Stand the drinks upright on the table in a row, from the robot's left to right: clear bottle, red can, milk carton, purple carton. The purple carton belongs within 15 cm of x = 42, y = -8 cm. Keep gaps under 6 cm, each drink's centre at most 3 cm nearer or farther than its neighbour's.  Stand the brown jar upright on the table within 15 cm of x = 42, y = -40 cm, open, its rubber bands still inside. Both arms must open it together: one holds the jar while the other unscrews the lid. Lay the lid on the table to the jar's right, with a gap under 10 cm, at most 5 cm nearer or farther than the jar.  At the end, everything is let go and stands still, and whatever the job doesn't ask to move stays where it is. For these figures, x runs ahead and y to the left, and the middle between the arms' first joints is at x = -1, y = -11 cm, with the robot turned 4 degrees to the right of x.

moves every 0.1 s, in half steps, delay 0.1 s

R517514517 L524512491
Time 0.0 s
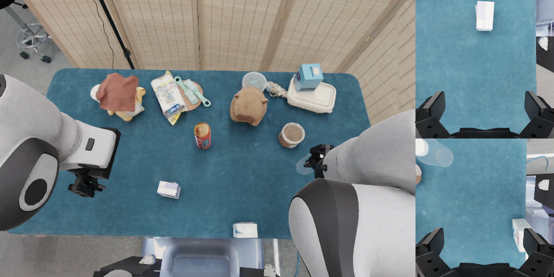C568 R558634274501600504492504400085e548552155 L437636284501600500489500401085e423553165

R533528531500498500500 L551522480
R558546554498496500500 L585538467500496500500
R567552565 L598544462502494500500
R575556571496496500500 L606550460502494500500
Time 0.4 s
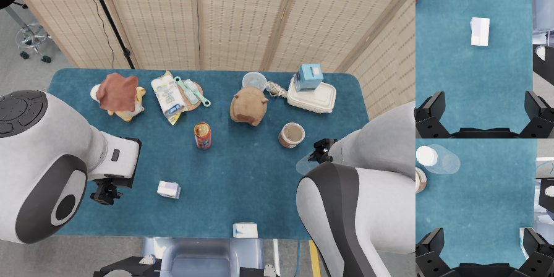C568 R568642283501600503493503400085e549549166 L451643278501600500491500400085e422553165

R575558571 L610550458
R571556571498496502500 L610550458500496500500
R567550567 L612550461500494500500
R554540552498498502500 L612552463500494500500
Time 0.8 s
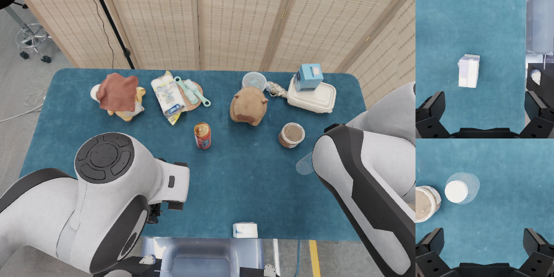C568 R584655298500600501496501400085e554545190 L477655268500600500494500400085e424551168

R542532542498496500500 L612552461500494500500
R527522531 L612550461
R523518525 L614550461500496500500
R513510513 L614550461500494500500
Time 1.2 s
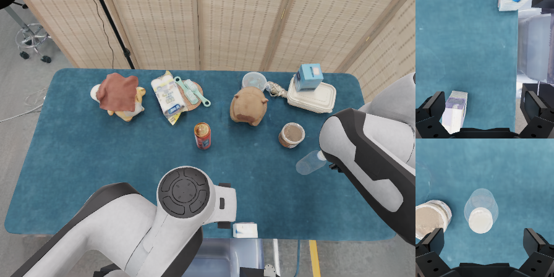C568 R590660304500600501497501400085e556545200 L497664260500600500497500400085e429548178

R506502504 L612550461500494500500
L601546466
L591542472500496502500
L571532479
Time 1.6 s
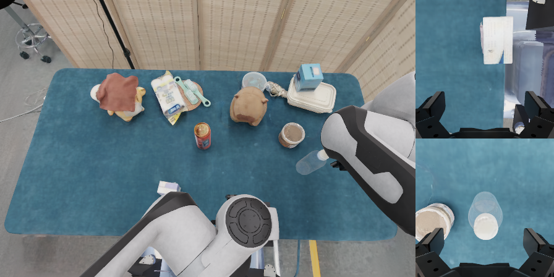C568 R591660304500600501497501400085e557545201 L518673252500600500500500400085e438546192

L559524484500496500500
L538516490
L530516491
L516508497
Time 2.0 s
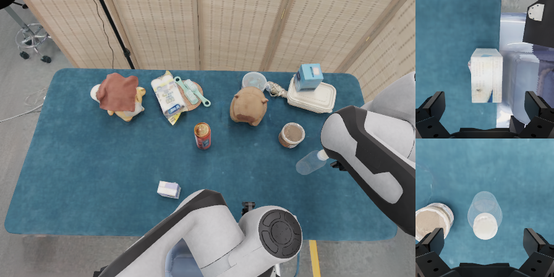C568 R590660304500600501497501400085e557545201 L527677248500600500501500400085e443546201

L506502500
hold
hold
hold
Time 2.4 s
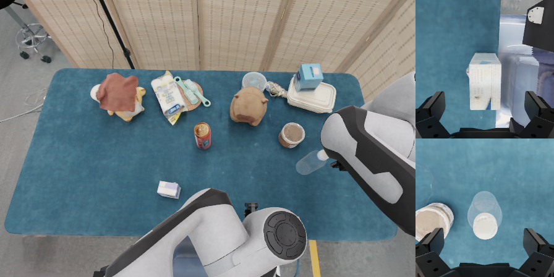C568 R590660304500600501497501400085e557545201 L528678248500600500501500400085e444546205

hold
L502526500500500500481
L502554500500500500481
L504568502498500500485
L504558504498500500494
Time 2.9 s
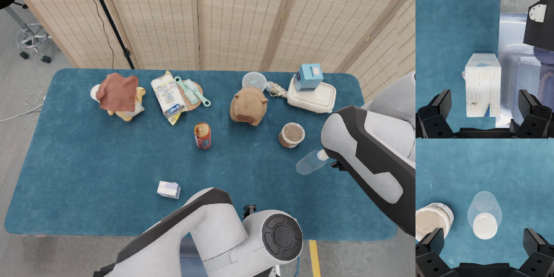C568 R590660304500600501497501400085e557545201 L528686248499600499501499400066e446548211

L504536506502500500460
L504528500502500500460
L504518500500500498460
L502508504500500498460
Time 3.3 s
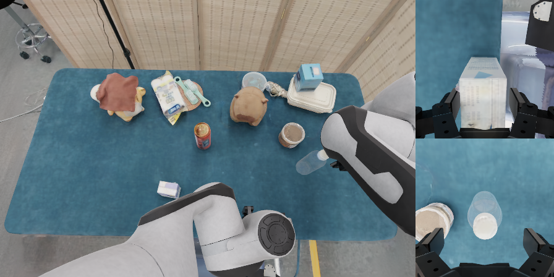C568 R590660304500600501497501400085e557545201 L528692248499600499501499400044e448550220

L502500504502500500460
L500500500500500500463
L500482500500500500463
L500464500500500500463
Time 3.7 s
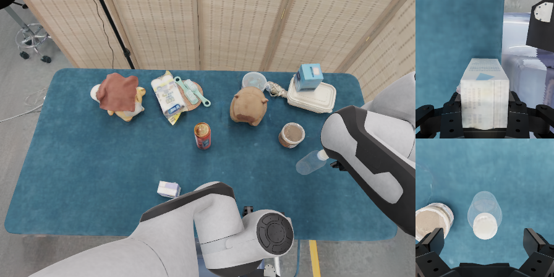C568 R590660304500600501497501400085e557545201 L528691249500600499501499400037e447549216

L500442500
L500434498
L500460498
L500486500
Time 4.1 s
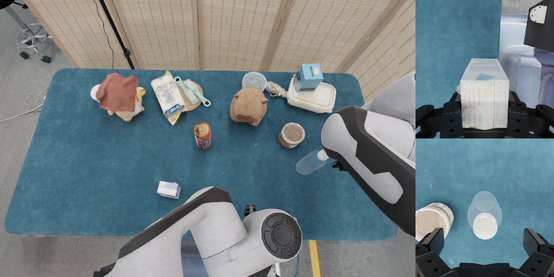C568 R590660304500600501497501400085e557545201 L528681248499600500501500400037e445547209

L502506500
L502504502
L504498504
hold
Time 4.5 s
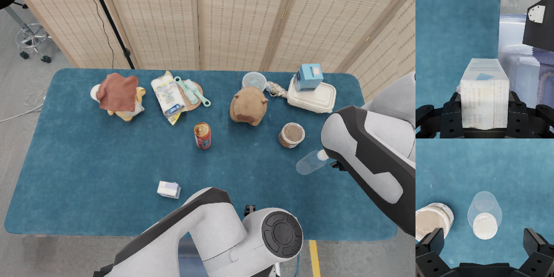C568 R590660304500600501497501400085e557545201 L528681248500600500501500400037e445547207

hold
hold
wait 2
L477488519
L454476538
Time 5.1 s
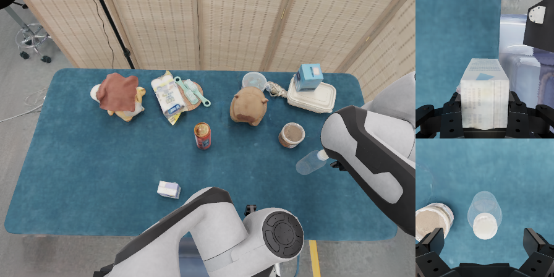C568 R590660304500600501497501400085e557545201 L527681249500600500501500400037e444547205

L426458559
L415452561
L408452558
L404454558498502500490
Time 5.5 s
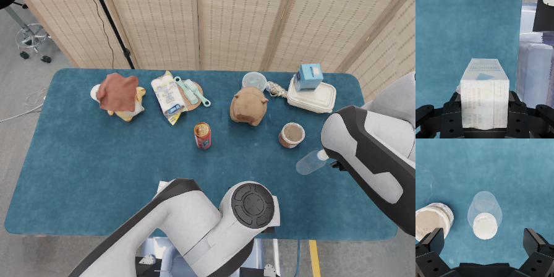C568 R590660304500600501497501400085e557545201 L508671264499600500501500400037e438546192

L398458552
L396458546500502498490
L392462538
L389464533
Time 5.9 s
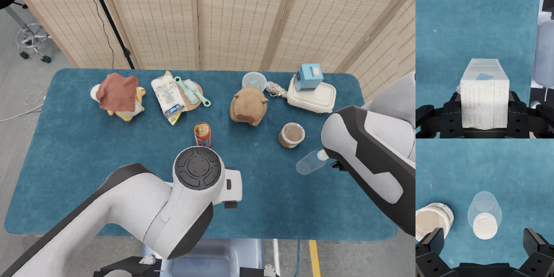C568 R590660304500600501497501400085e557545201 L489664273499600500500500400037e433547183

L387466529498504500490
L385466527
L385468523
L383470523
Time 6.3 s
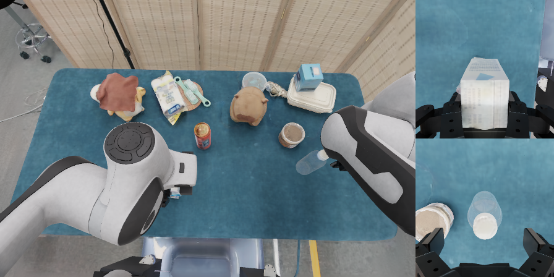C568 R590660304500600501497501400085e557545201 L465657279499600499499499400037e430548176

L387500521
L395526520
L439580512
L478612509502504498490
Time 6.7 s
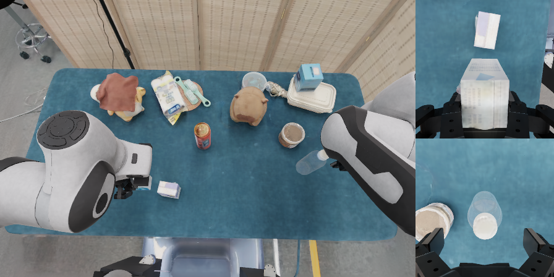C568 R590660304500600501497501400085e557545201 L443662283499600499499499400037e429548178

L506620504
L506604504
L506572504
L506560502
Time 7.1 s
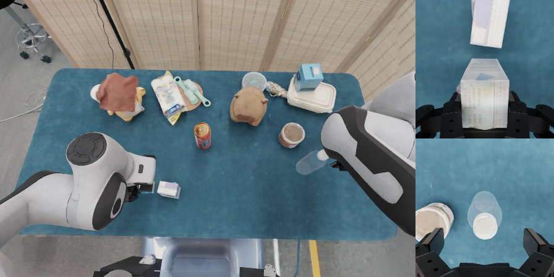C568 R590660304500600501497501400085e557545201 L444684283500600499497499400037e430545195

L502542502
L500534502
L500524502
L502520500
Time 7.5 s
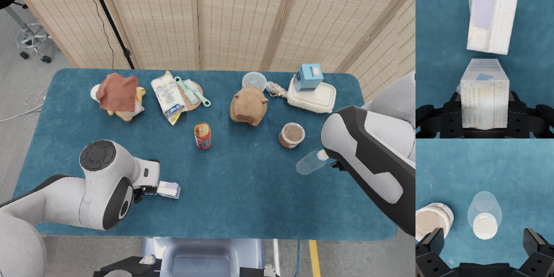C568 R590660304500600501497501400085e557545201 L445692283500600499497499400037e431545205

L502510502
hold
hold
hold
R498520498500500500475 L500502502500500500540
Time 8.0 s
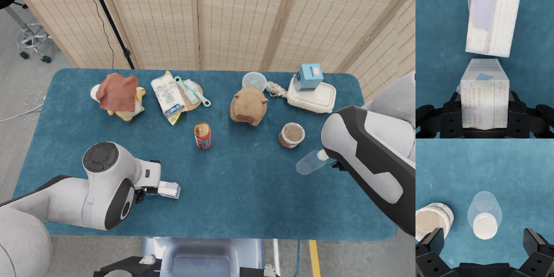C568 R590660304500600501497501400085e557546202 L445693283500600500497500400037e431545207

R496540498500500500475 L500502500500500500540
R496550500500500500479 L500500500500500500540
R498542502500500500489 L500500498500500500540
R500526502500500500460 L496472498500500500531
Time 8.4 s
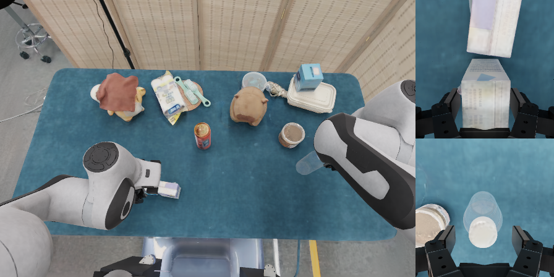C568 R590668304500600500497500400058e557546205 L445692284500600500497500400067e431545203

R500522502500500500460 L494446498500500500522
R500514500502500500460 L462426492500500500513
R500506502502500500460 L435428485498500500505
R500500500500500500464 L399448482
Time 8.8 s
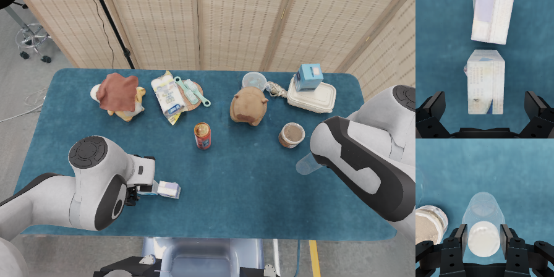C568 R590671304500600500497500400031e558547207 L438680283499600500498500400085e430545193

R500500500500500500469 L389460481
R502482500500500500469 L385470481
R502464502500500500469 L387472479
R500444498 L387470481
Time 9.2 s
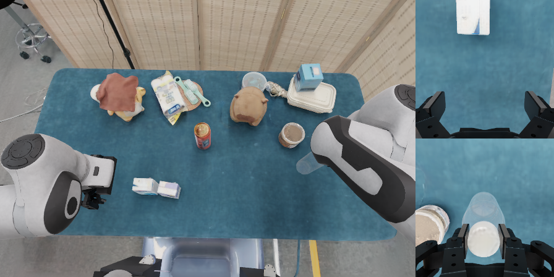C568 R590667304499600500497500400031e557546205 L414673280499600500498500400085e429547181

R500436496 L387470481
R500462498 L387470483
R500490498 L389470481
R502510500 L389470483
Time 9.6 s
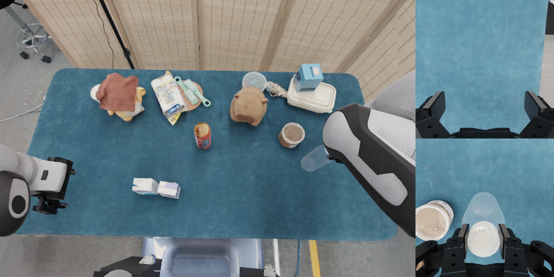C568 R590659304499600500497500400031e556545200 L387666276499600500498500400085e429547180

R502506500 L389472483
L387474485
L387472485
L387472485
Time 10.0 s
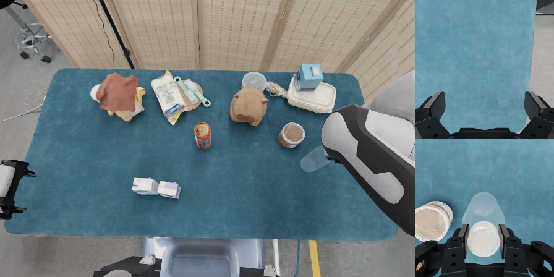C568 R590659304499600500497500400031e556545201 L363660272499600500498500400085e426546184

L389472483
L396474486
L404476488
L426482493
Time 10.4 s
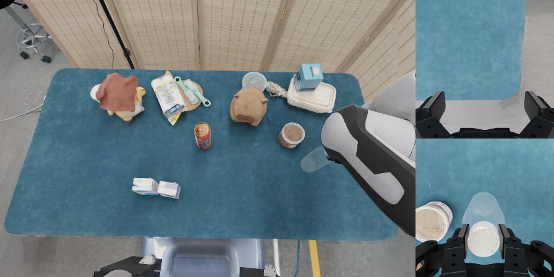C568 R590659304500600500497500400031e556545201 L343655269498600499498499400085e422545190

L442486494
L474492497
L496496500
L508502500
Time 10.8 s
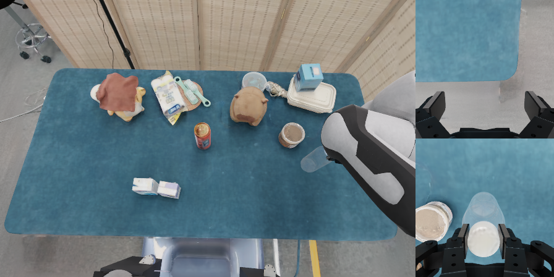C568 R590659304500600500497500400031e556545201 L335654269499600499498499400085e418545195

L506502500
hold
hold
hold
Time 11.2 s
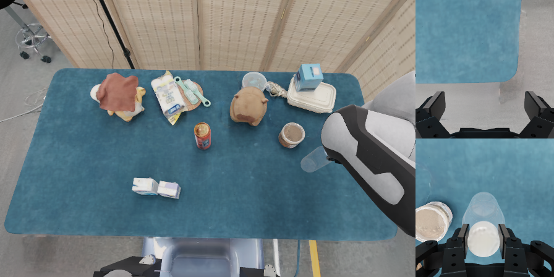C568 R590659304500600500497500400031e556545201 L336654269499600499498499400085e418545195

hold
hold
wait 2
R466500503
R432500503
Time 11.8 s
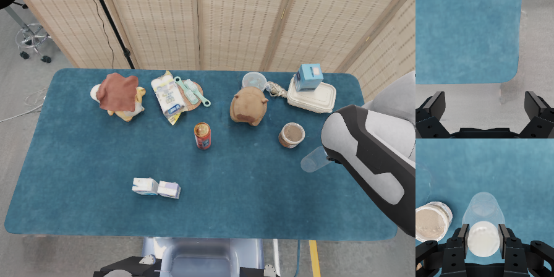C568 R589659304500600500497500400031e556545200 L336654269499600499498499400085e419545194

R388500503
R376498501
R372500501
R372500503
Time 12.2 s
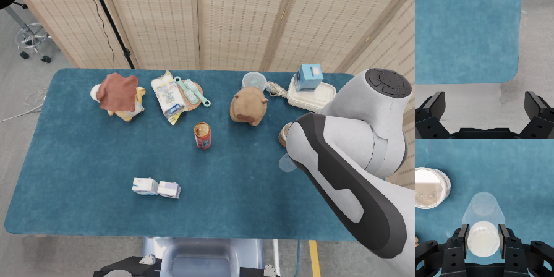C568 R563659304500600500498500400031e553545197 L336654269499600499498499400085e419545194

R372500505
R372498505
R370498505500500500471
R370500505500500500471
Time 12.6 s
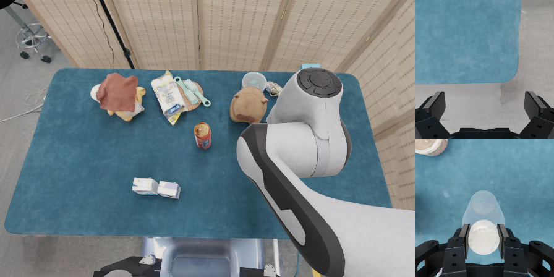C568 R536659304500600501498501400029e549545197 L336654269499600499498499400085e419545194

R370502507500502500471
R372500507
R372500507
R372500507
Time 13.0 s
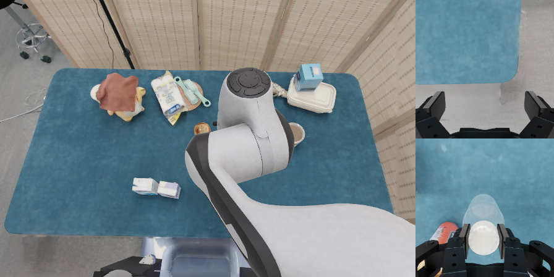C568 R508659305500600501497501400029e545546202 L336654269500600499498499400085e419545194

R372500507
R372500507
R370500507
R370500507
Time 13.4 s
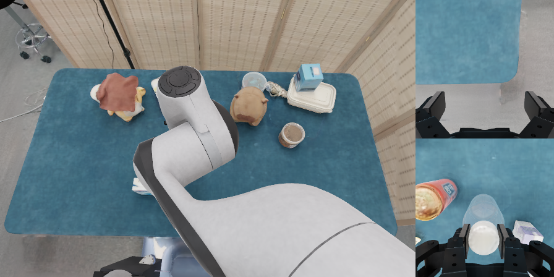C568 R481659305500600501497501400029e539549212 L336654269500600499498499400085e419545194

R370498509
R372500507
R372500505
R370500501
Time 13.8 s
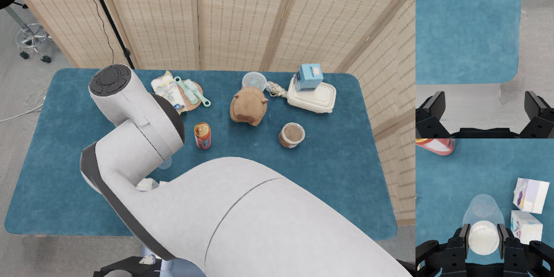C568 R454659306500600501497501400029e531555223 L336654269500600499498499400085e419545194

R370500491
R371502483
R377506467
R380506457
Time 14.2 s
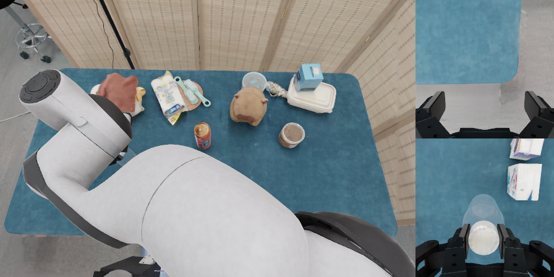C568 R427659301500600501497501400029e519563230 L336654269500600499498499400085e419545194

R392510448
R402512444
R432526459
R451536474
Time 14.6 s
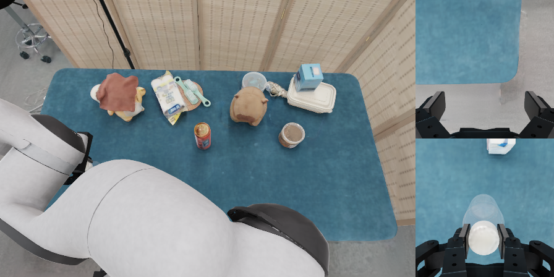C568 R406663289500600501497501400029e509571232 L336654269500600499498499400085e419545194

R478540493
R488536500
R498526502
R500522500
